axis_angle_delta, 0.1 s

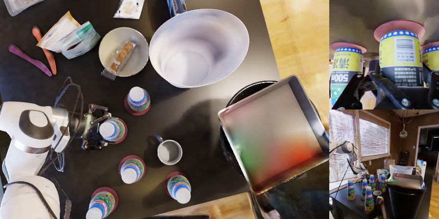R 538 100 60, -14 -81 -57, 98 -17 1, 68. Camera 519 -25 1153, 8 -3 -100, -2 -100 3

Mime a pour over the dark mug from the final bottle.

position: 0.0 0.0 0.0; gripper: 3.4
